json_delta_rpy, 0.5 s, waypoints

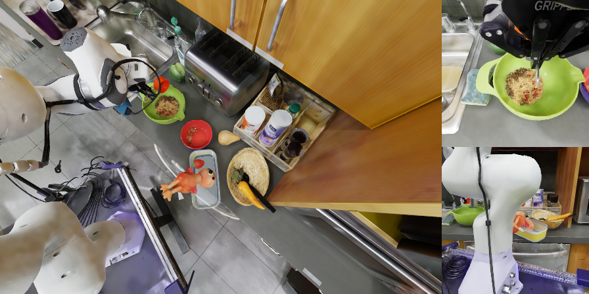R 376 386 155, 26 7 -96, 27 -96 0, 3. Camera 365 -107 806, 17 23 -96, 83 -56 1

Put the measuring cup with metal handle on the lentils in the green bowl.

{"arm": {"position": {"x": 6.3, "y": -1.9, "z": -27.2}, "rotation": {"roll": -0.4, "pitch": -0.4, "yaw": 0.5}, "grip": 0.00}}
